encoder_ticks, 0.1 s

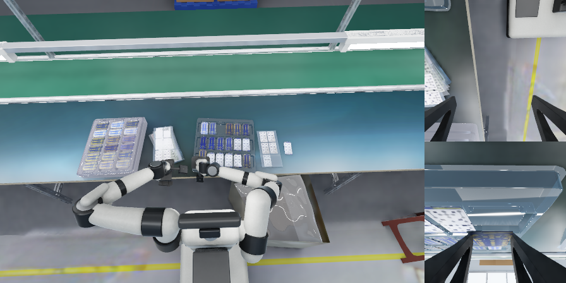R joints -32 25 -68 -109 -94 -10 -78, 438 46 44, 58 -5 -81, 9 100 0, 43. L joints -76 77 -89 -133 6 43 -55, 300 215 153, -1 -2 -100, -100 1 1, 89. Camera -114 -9 1264, 48 -1 -87, -3 -100 -1
1688,2330,1279,810,983,1930,1156,43,1182,2927,1038,531,2113,2541,1423,89

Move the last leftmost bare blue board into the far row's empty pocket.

1665,2342,1317,834,1001,1900,1197,39,1182,2927,1038,531,2113,2541,1423,89
